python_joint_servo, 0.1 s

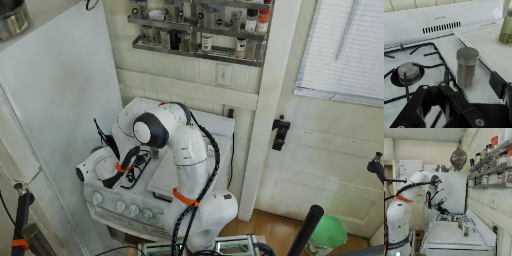R joints 15 31 38 -124 -85 91 -27, 492 237 122, 66 -67 -34, -72 -69 -4, 61. Camera -558 76 1236, 73 -6 -68, -8 -100 0
arm.servo_j([0.264, 0.535, 0.661, -2.168, -1.482, 1.582, -0.479])
arm.gripper.move(0.061)

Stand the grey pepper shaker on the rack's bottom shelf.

arm.servo_j([0.277, 0.576, 0.644, -2.148, -1.470, 1.561, -0.499])
arm.gripper.move(0.062)
